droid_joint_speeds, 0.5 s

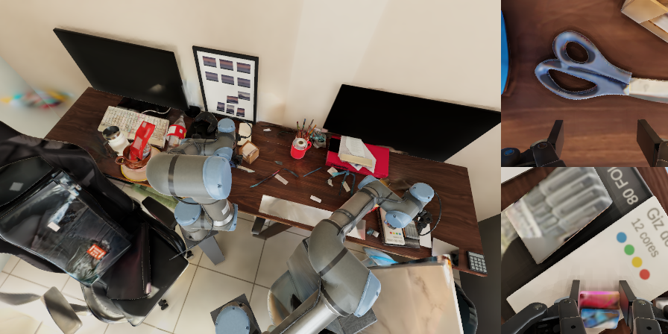R joints -77 -145 -52 -72 82 80, 845 -194 46, 6 -13 -99, -92 -39 0, 37. L joints -31 -86 -139 -49 91 8, 278 443 54, -4 -5 -100, 77 -63 0, 67. Camera 77 -209 1194, 22 45 -86, 90 -45 0

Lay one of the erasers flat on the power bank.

[0.00, 0.04, 0.03, -0.07, 0.00, 0.00, 0.99, 0.00, 0.00, 0.00, 0.00, 0.00, 0.00, 0.24]
